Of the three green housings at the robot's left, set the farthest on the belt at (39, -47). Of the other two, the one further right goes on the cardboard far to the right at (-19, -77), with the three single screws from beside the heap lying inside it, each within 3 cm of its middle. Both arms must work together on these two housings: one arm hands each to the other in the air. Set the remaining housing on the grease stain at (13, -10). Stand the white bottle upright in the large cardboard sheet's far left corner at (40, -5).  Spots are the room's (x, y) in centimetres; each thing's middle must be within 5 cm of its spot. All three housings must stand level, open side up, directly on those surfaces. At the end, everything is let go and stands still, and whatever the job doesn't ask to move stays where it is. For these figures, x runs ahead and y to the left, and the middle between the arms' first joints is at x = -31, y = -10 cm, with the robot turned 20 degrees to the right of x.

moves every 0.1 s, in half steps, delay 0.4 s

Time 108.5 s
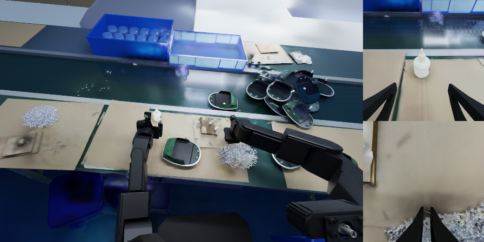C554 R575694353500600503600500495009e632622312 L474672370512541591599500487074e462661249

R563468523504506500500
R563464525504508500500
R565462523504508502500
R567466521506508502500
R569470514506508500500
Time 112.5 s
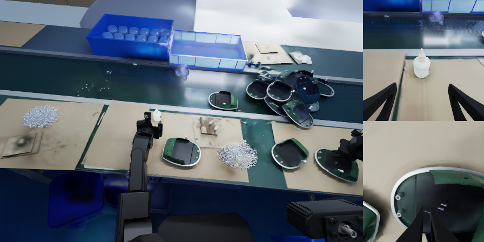C554 R699679330508598516586502449009e692592257 L474672370512541591599500487074e462661249

R492520500498500502514
R490512499498500502514
R494504502500500500510
R494502502
R492502500
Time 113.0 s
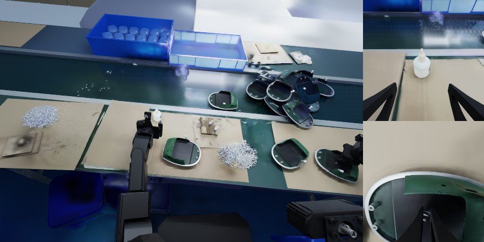C554 R705685328510598516585500447011e692593257 L474672370512541591599500487074e462661249

R492502500
R494482500
R496462502
R494434506
R500408508
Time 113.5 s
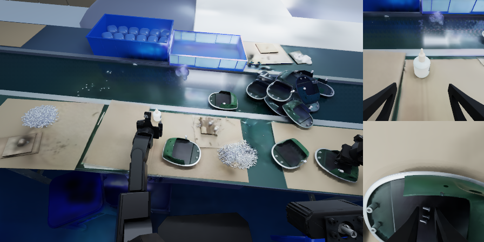C554 R705685328510598516584500446021e692593257 L474672370512541591599500487074e462661249

R503396510
R499398512506496500500
R497434514506496500500
R499468510506498498500
R498490506
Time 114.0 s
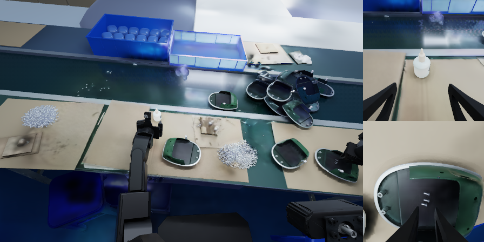C554 R704674326509599512584499446021e693588254 L474672370512541591599500487074e462661249

R496492506
R498492506
R498492504
R500492506
R500492504
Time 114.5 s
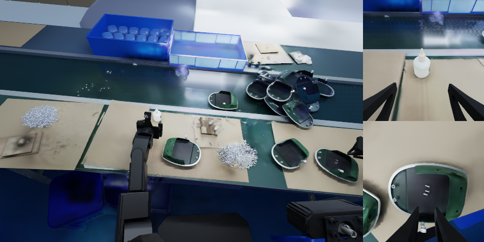C554 R704667327508599514585501447021e694584252 L474672370512541591599500487074e462661249

R502492504
R502494502
R502496500
hold
hold
hold
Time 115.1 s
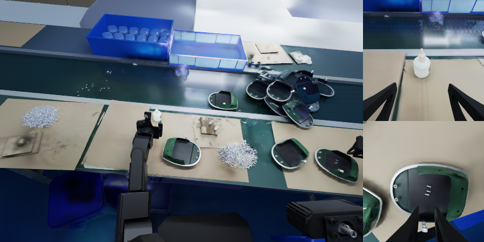C554 R703666327508599515585501447021e694584252 L474672370512541591599500487074e462661249

hold
hold
hold
hold
hold
